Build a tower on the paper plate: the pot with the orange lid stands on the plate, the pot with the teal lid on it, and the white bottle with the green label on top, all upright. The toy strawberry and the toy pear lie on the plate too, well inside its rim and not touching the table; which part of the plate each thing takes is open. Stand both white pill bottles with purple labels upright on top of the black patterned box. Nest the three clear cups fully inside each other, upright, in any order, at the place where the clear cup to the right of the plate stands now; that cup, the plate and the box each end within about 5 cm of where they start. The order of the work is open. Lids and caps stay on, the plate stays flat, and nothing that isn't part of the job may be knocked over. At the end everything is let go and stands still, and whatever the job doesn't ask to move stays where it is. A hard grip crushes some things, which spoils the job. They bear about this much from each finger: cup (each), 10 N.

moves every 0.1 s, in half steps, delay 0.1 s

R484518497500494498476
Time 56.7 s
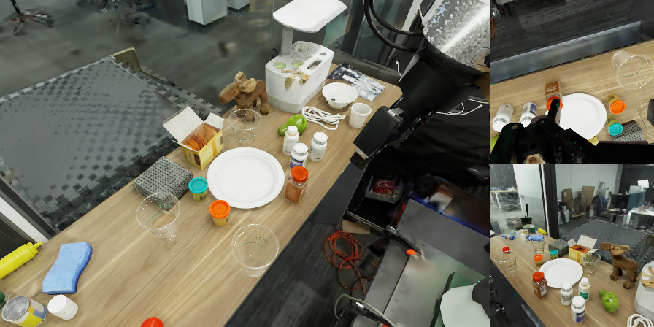C549 R548579323482598504421488441082e660514254

R466536492500488496476
R431574484500476492479
R401604477501466488489
R379630472499460486500
R365642469499456484500
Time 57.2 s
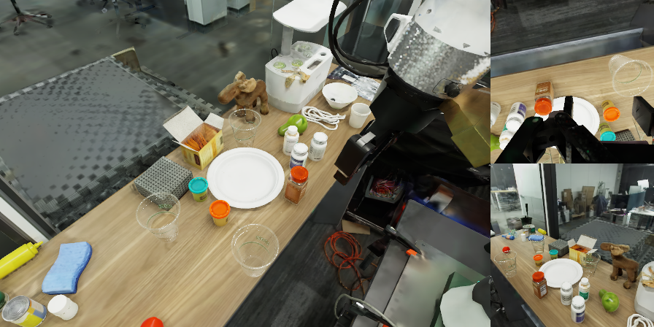C549 R538590320486599504428492431058e651508261

R359648471497454482500
R355644470497452482500
R357634475497454482500
R359626477497456484500
R381600484497464488500
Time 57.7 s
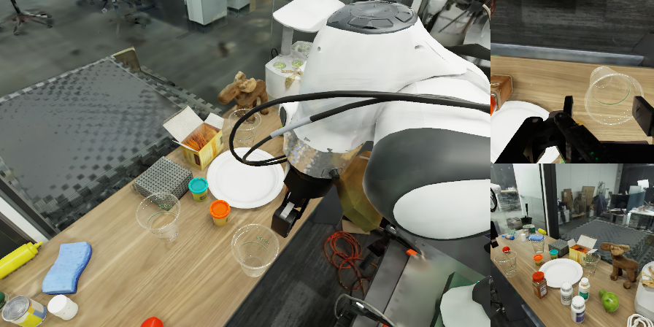C549 R517616314496600502448500414058e624499279

R403576487497472490500
R434544495496482496500
R458516498498488498500
R474500501500492502500
R484490501502494502500
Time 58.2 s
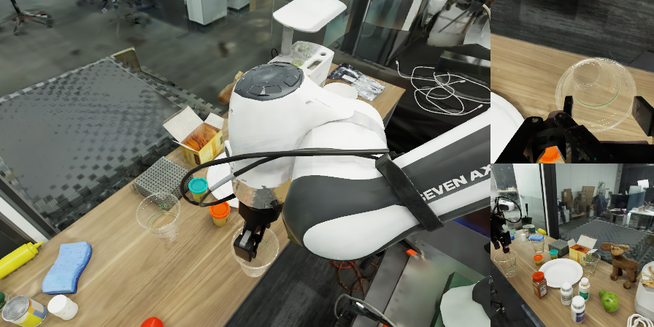C549 R506627313501600499457500410058e605500289

R490490501
R492492500
R494494500
R496496500
hold
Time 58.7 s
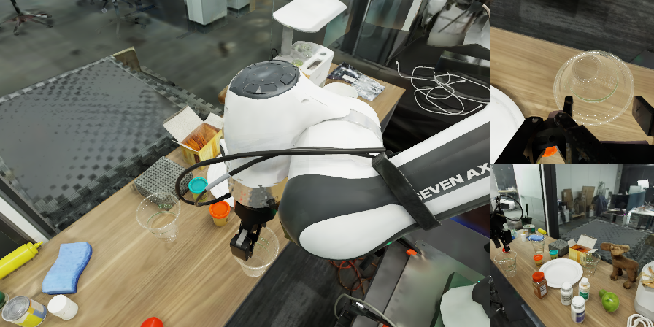C549 R505626313500600500459500409058e604500290

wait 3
R504524502
R506548506
R506560506
R506566504
R506552506
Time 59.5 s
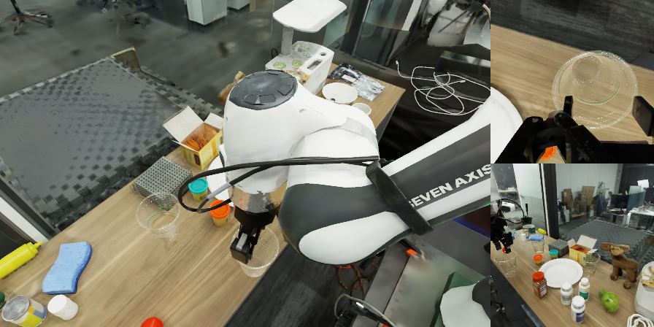C549 R505631313500600500461500408058e602500291

R504536506
R504520508500506500500
R504512508500506500500
R504508508500506502500
R504506508500506502500
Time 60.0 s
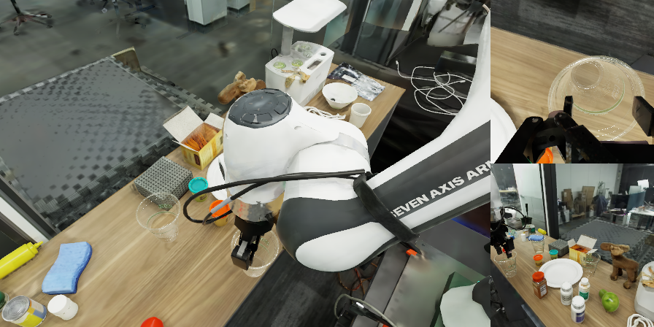C549 R505635313500600500462500408058e599501293

R504506508500506502500
R506506508500506500500
R506506506500506500500
R506506504
R504504500
hold
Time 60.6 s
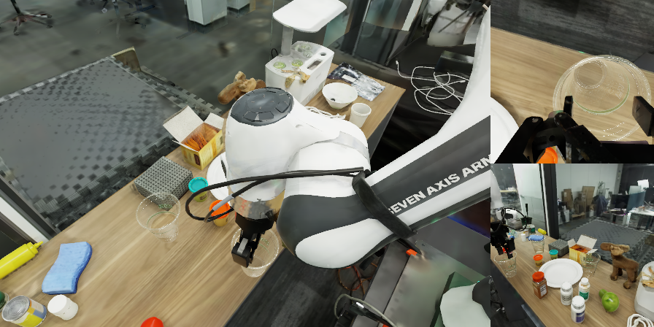C549 R506636314500600500459500409058e599501294

hold
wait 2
R498510500
R498522500
R500528500
R500530500
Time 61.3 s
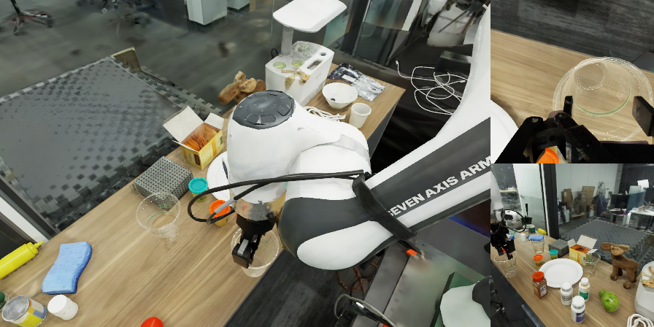C549 R506638314500600500459500409058e598502294

R500522500
R498512502
R498510502
R498510504
R498514504
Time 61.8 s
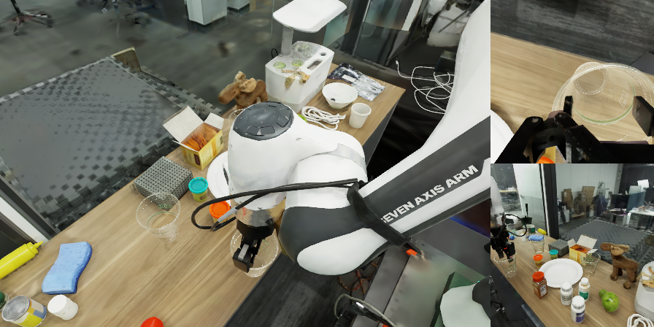C549 R506641313500600500459500409058e596503295

R500516502
R500518502
R500520500
R502520500
R502520500
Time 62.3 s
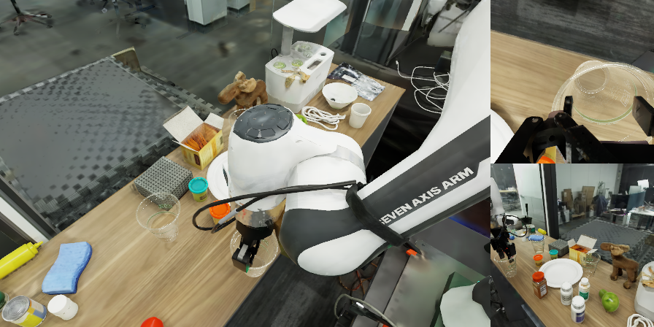C549 R505641314499600500459500409058e596503296

R502520498
R502518498
R502518498
R504518498
R504518498
R504518498
R504518498
R502518498
R502518498
R502518498
R502518498
R502480502
R504440506
R502396538498502498500
R500356572
R498356620498512498500
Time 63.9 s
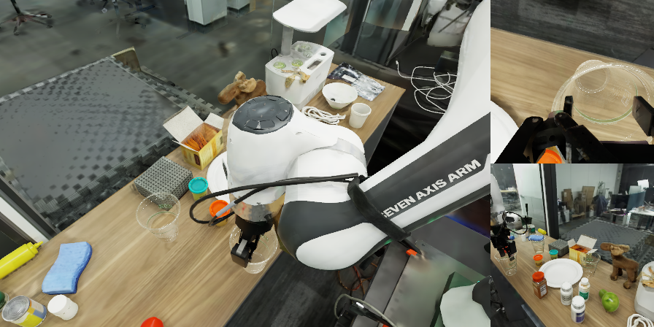C549 R505634318500600501457501410058e599502295

R498374652498522500500
R499408668496526498500
R495434674494526498500
R491446676492524496500
R483452677492522496500
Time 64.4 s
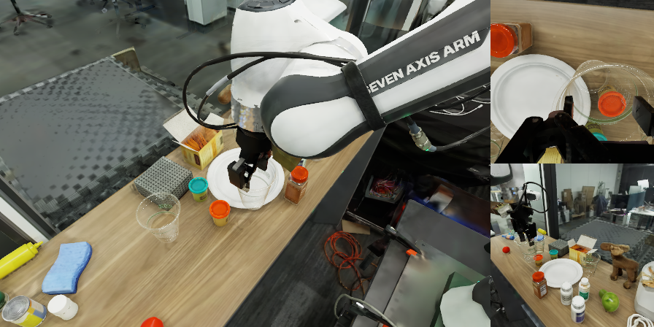C549 R505616349498600503440501420058e603501298

R479454679494522496500
R477454681494522496500
R477454683494522496500
R476454685494522496500
R474454685494524496500
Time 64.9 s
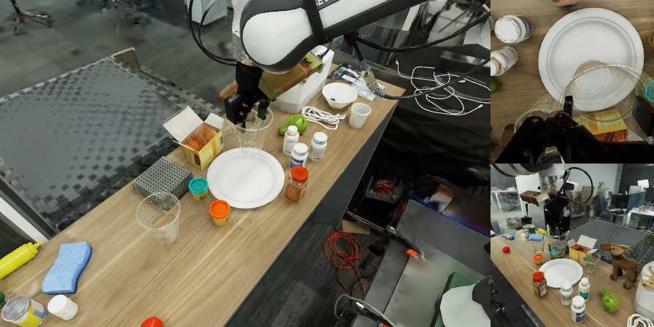C549 R504609383498600502426500433058e595507311

R474456685494526496500
R474494645494518496500
R475530605494510496500
R475536555494504498500
R479524521494500498500
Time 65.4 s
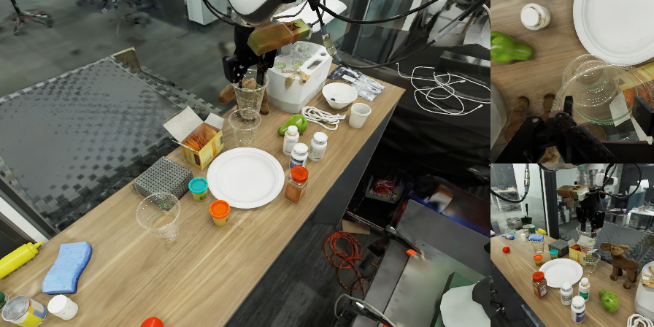C549 R503610410499600502419501442058e588516324

R484500507
R490482501
R492476498
R494480496
R496486494
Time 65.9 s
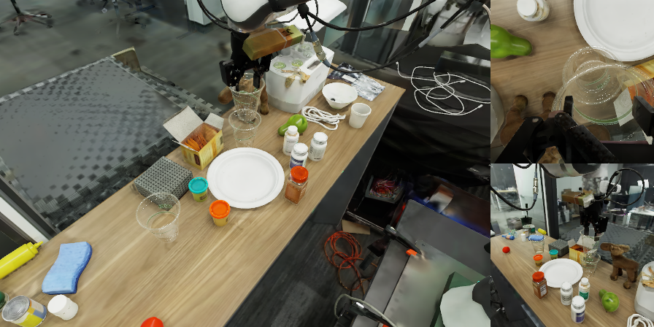C549 R501611411499600502419501442058e585520327

R496492492
R496498494
R496502494
R496504498
R498504500
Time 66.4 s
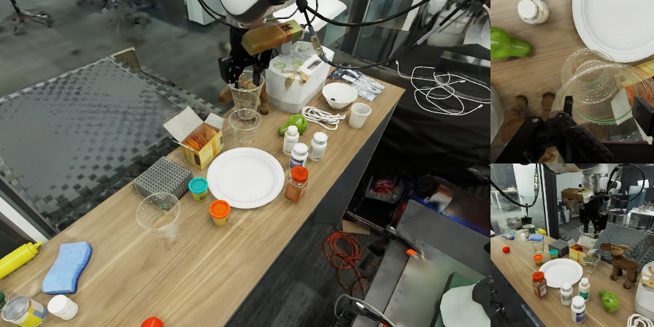C549 R501609410500600500419500442058e585520327

hold
hold
hold
hold
R500536504
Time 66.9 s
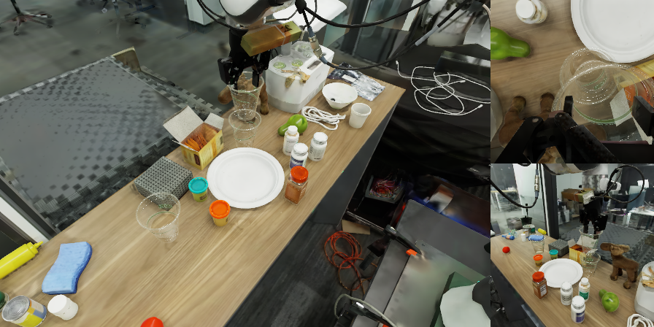C549 R501610410500600500419500442058e584521327

R498576508
R498610508
R498632508
R502626506
R504608506
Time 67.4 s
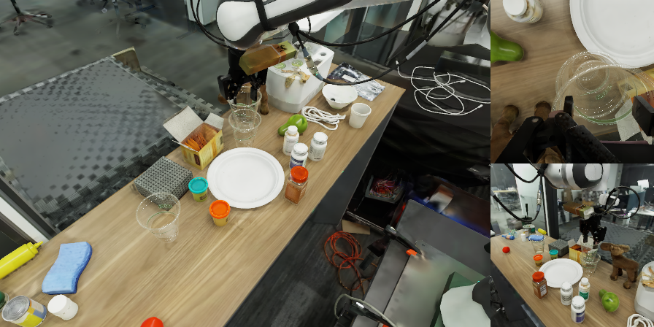C549 R500627411501600498419500441058e581525330

R506574506
R508548504
R508524504
R508510504
R510502505
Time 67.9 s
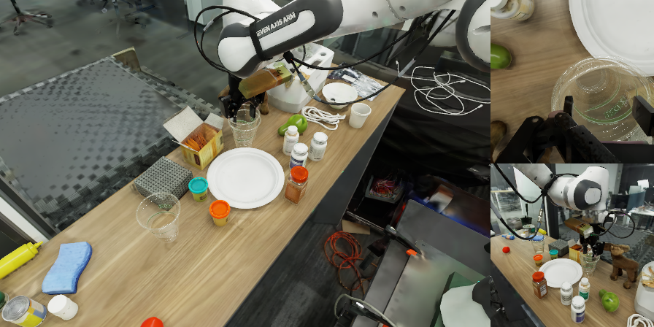C549 R499637411501600498419499441058e579529333

R510502503
R510508503
R510514503
R510518501
R510518501
R508516502
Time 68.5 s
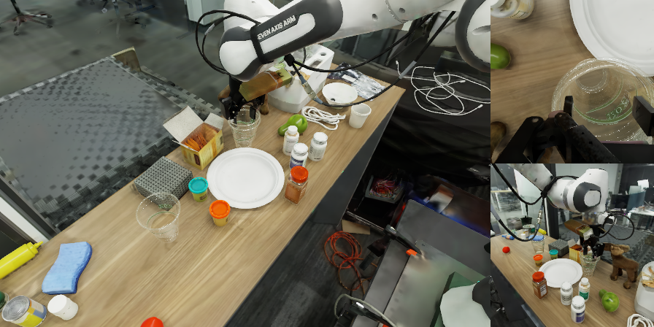C549 R500639411500600499419499441058e579529333

R508512502
R506510502
R506506502
R506504502
R506504502
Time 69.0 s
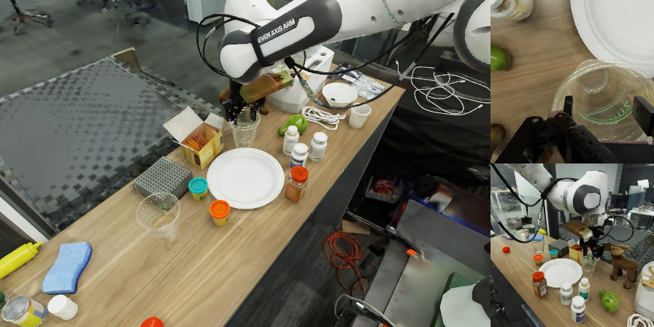C549 R500640411500600499419499442058e579529333

R506504502
R506504500
R506502500
R508502498
R508502498
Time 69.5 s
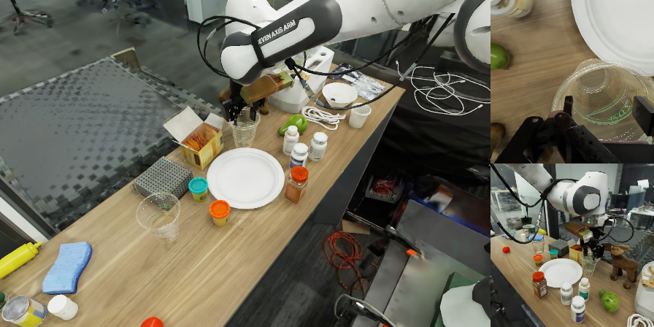C549 R500640411499600500419499441058e579529333

R506502498
R506502498
R506502498
R504500500
hold
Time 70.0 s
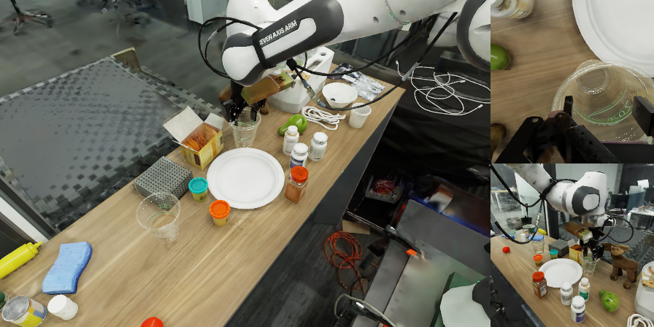C549 R500640411499600500419499441058e579529333

hold
hold
hold
R500500498498500498490
R500500498498500498490
R500500498498500498492
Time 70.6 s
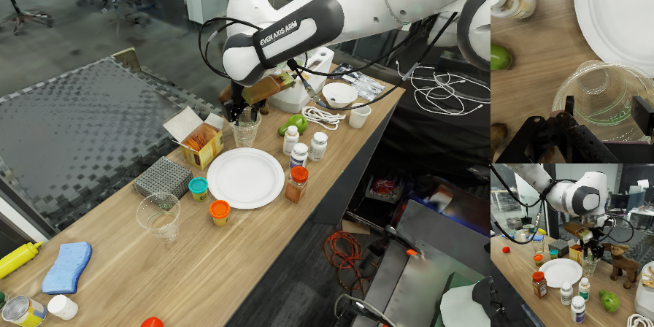C549 R501641411500600500419500441048e579528333

R496496500
R494460500
R492424500
R522402495500488500500
R555390487500474502500
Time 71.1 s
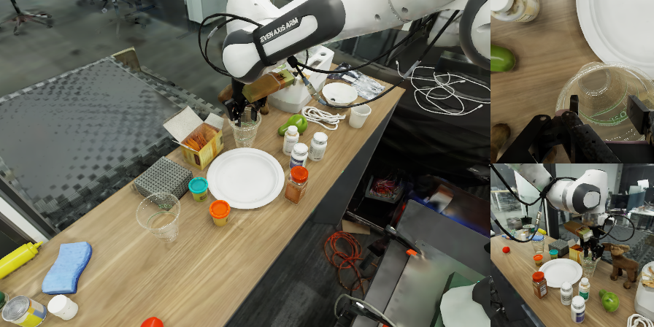C549 R501636411501600500420500440048e582526332

R612426474500454502500
R660468460500438502500
R691502448498428502534
R697518440500422504534
R687520438502424504531
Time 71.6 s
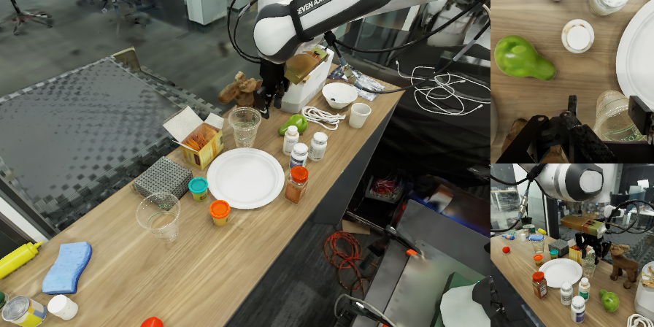C549 R527629409503600498446500416060e594514325

R677516437504424506523
R637506445504438506514
R602500455506450506506
R554492469506470506500
R519490481506482506500
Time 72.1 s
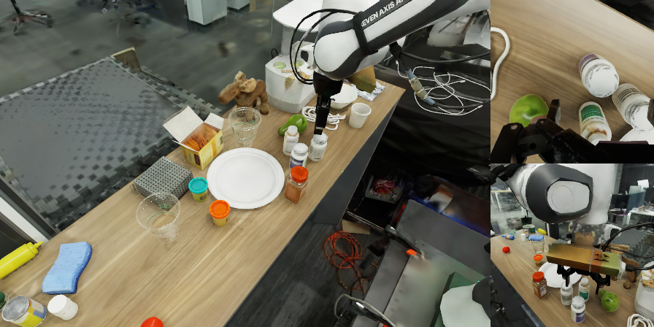C549 R555633401503600497480498402083e606506317

R498488492506492506500
R490490499506496506500
R488490503506498506500
R488490505506498506500
R492490504504498506500
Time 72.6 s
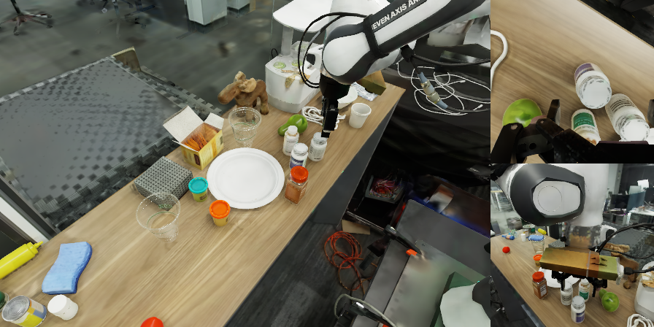C549 R555633399502600499484499401083e608505315

R496492502
R498496500
hold
hold
hold
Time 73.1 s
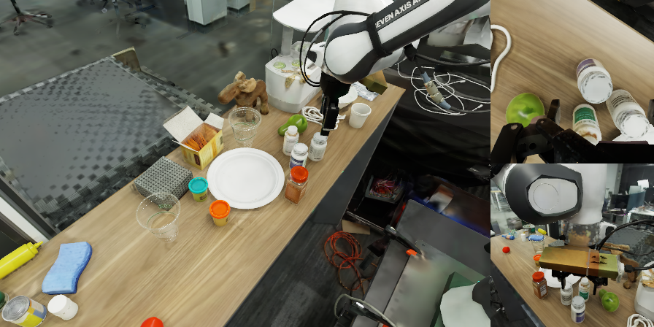C549 R555632400500600500485500401083e608504314

hold
hold
hold
R500548502
R500592500
R502610500
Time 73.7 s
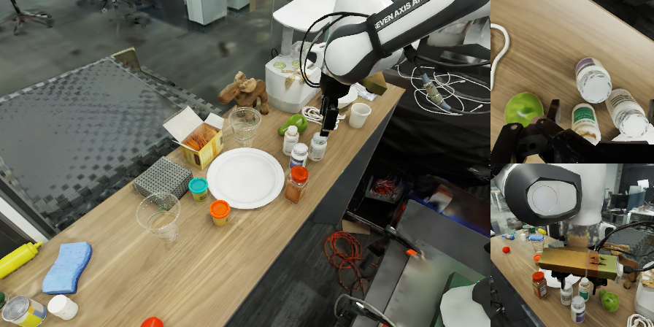C549 R554635399499600500484500401083e607505315

R502612502
R502584508
R501558512
R501530514
R501514514
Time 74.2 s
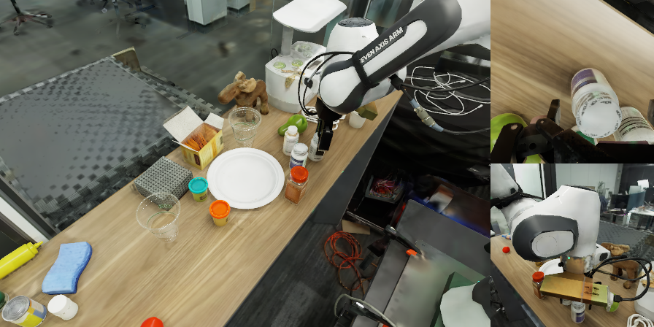C549 R554650398498600499484499401083e604509322

R501506514
R501504514
R501504514
R501504514
R501506512
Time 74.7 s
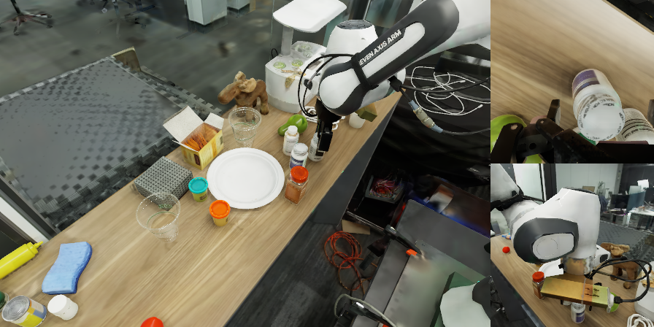C549 R555650399499600500485499401083e604509323

R500506508
R498506502
R498502498
R498500496
R498498496
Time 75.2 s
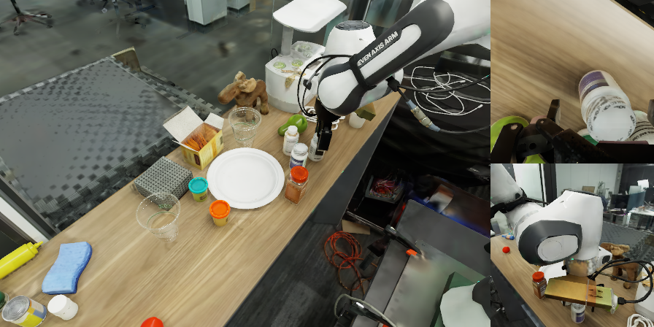C549 R555651400499600500485500401083e603510324

R500496496
R500496498
R502498498
R502498498
R502498498
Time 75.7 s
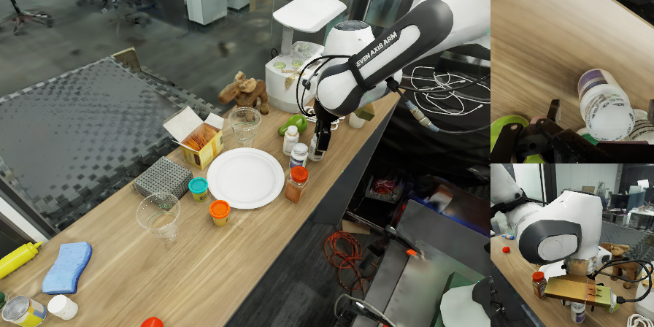C549 R554651400500600500484500401083e603510324

R502498498
R502498498
R502498498500500498460
R502498498500500498460
R500496496500502500460
R500496498500500500460
R500496498500500500460
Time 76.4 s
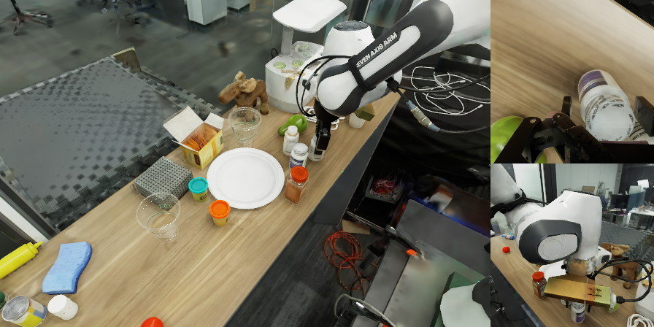C549 R555651400500600500484500401052e603510324

R500496498500500500460
R500466498500500500460
R500436498500500500460
R496386498500500500460
R492348496
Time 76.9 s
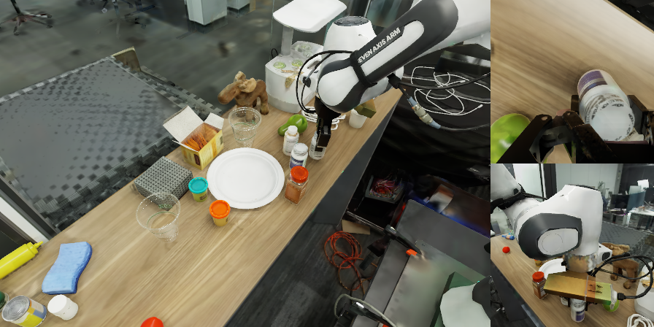C549 R555645400501600499484500401046e605508320

R467332480
R442330465500498504490
R401366441500486504490
R372400425500476504490
R348444418498472504490
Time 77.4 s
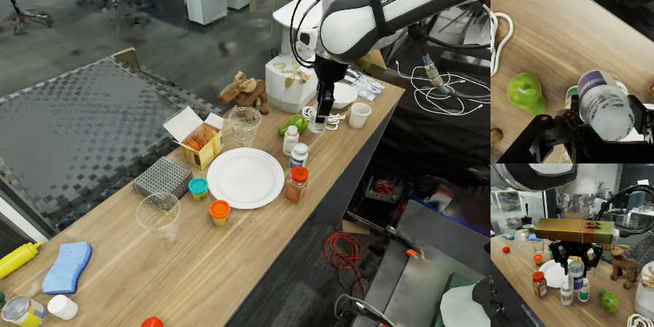C549 R544615394502600501490501401046e608502308

R338472418496472504490
R331488429496474504490
R327496441496474502490
R320500459496476502490
R315502472496476502490
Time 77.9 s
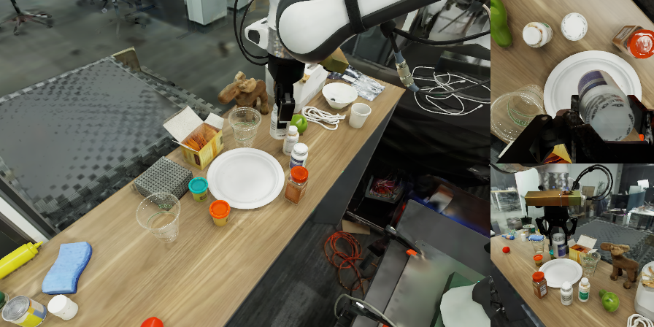C549 R515609378500600502508501400046e602503306

R308504488496476500490
R306504498496478500490
R299506506496478500490
R297506510496480500490
R295516511496478502490
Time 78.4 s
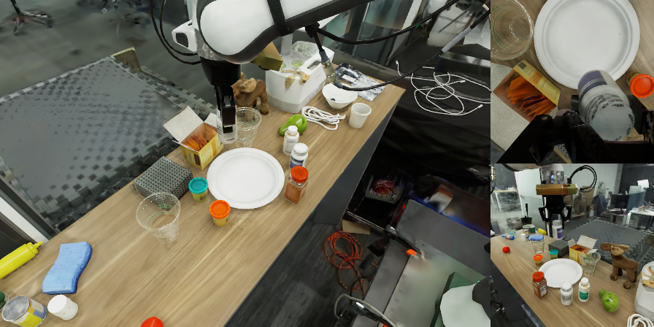C549 R483606373501600502523502403046e585514315

R293524511496478502490
R311556514494480502490
R329584515494484502490
R363616525496488506490
R392630534498492508490
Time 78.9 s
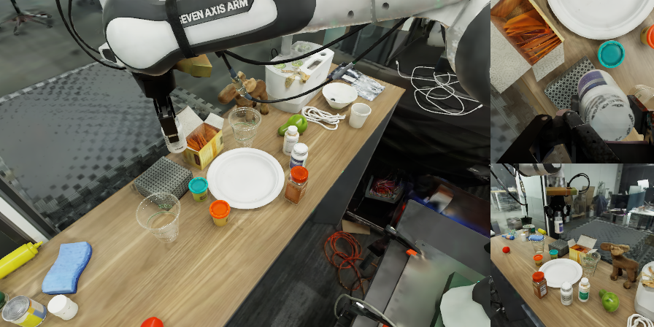C549 R455615369504600501534500406046e565535322

R432624537498496508490
R460618532498496506490
R473582527498496506490
R477548523500494508490
R479522519500494508490
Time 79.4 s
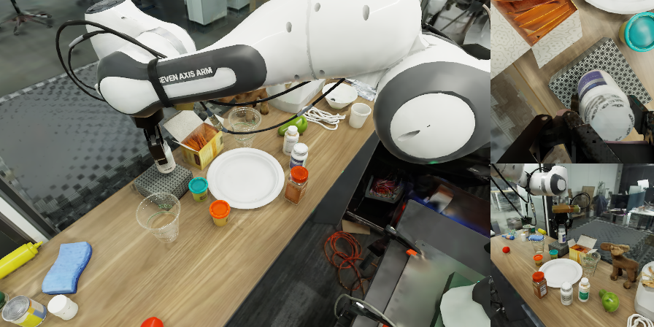C549 R448632372504600499533498406046e556551324

R481510517502494508490
R483510515500494508490
R485514515500494506490
R489522513500496506490
R491528512
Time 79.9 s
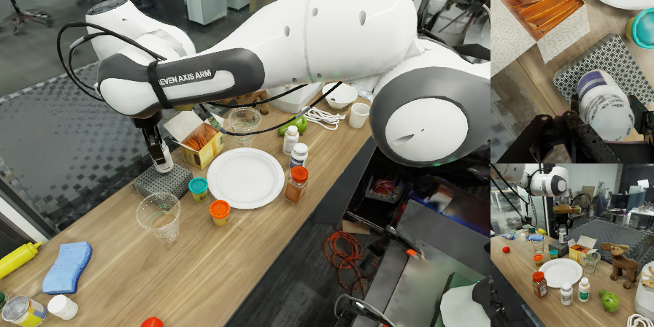C549 R447632373502600500535500406046e555553324

R496528506
R498524502
R500514502
R500508502
R502504500
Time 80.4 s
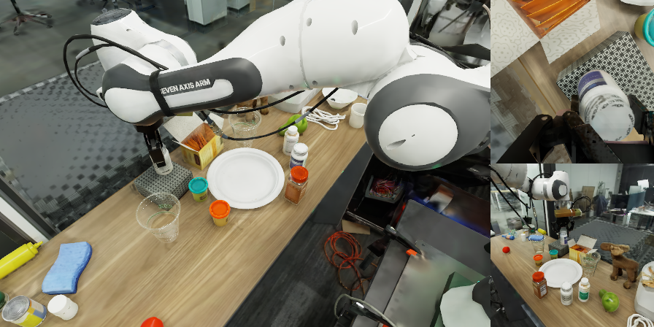C549 R446636374501600501535500406046e555555325

R502504500
R502504500
R502504500
R502504500
R502504500
R502504498
R502504496
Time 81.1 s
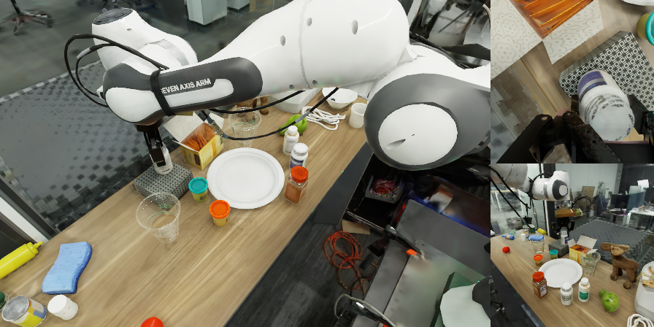C549 R446636374500600501535501406046e555555325

R502504496
R502504494
R502504494
R502504494
R502504494
R502504494498500500529
R502504494498500498529
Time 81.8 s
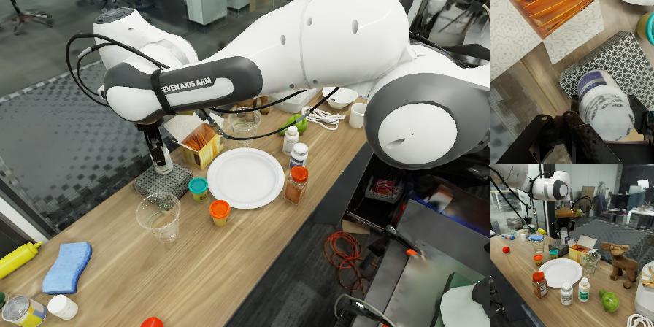C549 R446636375500600500535500406046e555555325

R502504494498500498529
R498496498500500500521
R496458502502500502513
R496424504
R500376494
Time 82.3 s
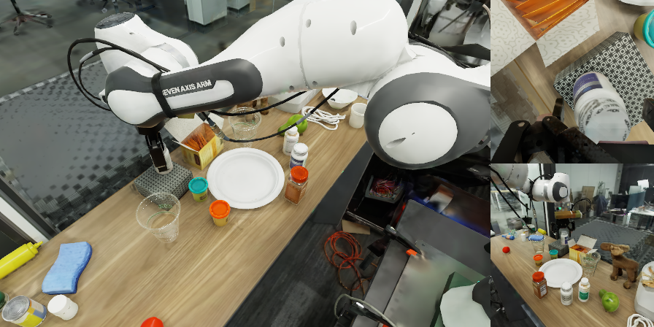C549 R446636373500600500535500407075e555553325

R505340484
R517370447498526496500
R525414413498552496500
R537478374500576494483
R546522348500588492483
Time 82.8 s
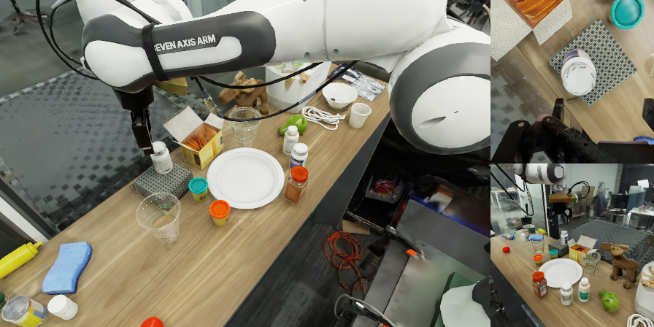C549 R445617364497600498519498402072e558543320

R554540343502592492486
R564542349504594492500
R562528385506580492500
R556514415506566494500
R542498458506544496500
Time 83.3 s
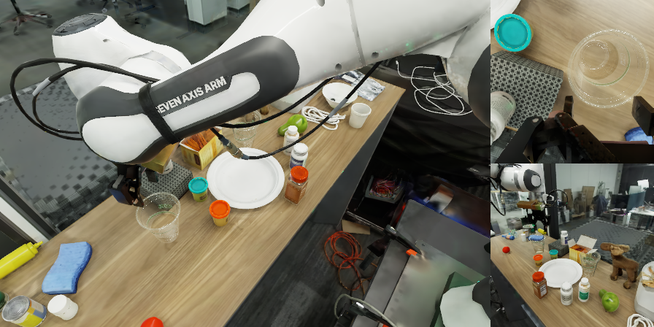C549 R450627335500600497470497405058e563530311

R531488488506528498500
R520484505506516500500
R511482511504510500500
R506484508504508500500
R504484506504508500500
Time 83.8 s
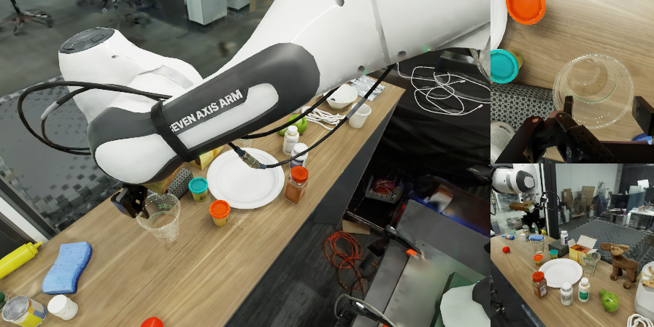C549 R454627333500600498461498408058e565525309

R502486504504506500500
R500490500
R500496498
hold
hold
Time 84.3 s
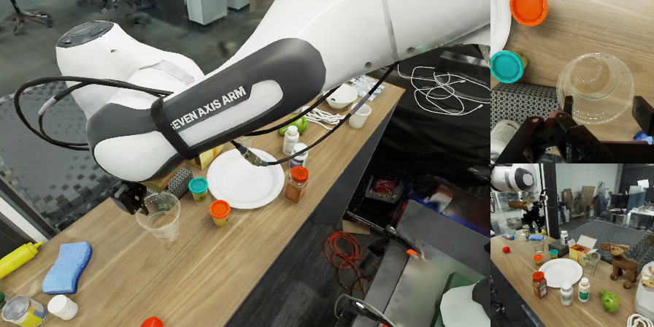C549 R454625333500600500459500409058e566524308

hold
hold
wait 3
R496526502
R496552506
R496562506
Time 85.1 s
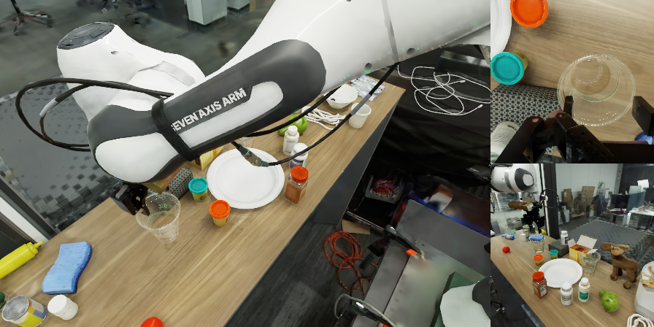C549 R454627334500600500459500409058e566525308

R494566508
R494548506
R492530506
R492514504
R492506504
